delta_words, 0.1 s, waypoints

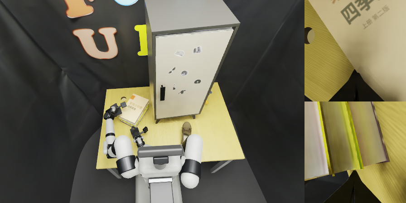R -205 1313 616, -38 36 85, 14 93 -33, 0. L -316 1249 747, 29 86 42, 44 28 -86, 0. Camera 1364, -2 83 56, 100 3 0

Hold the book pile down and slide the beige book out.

R right 5 up 5 away 8 tipaway 1 cw 1 L right 38 down 5 near 28 tipnear 1 cw 1
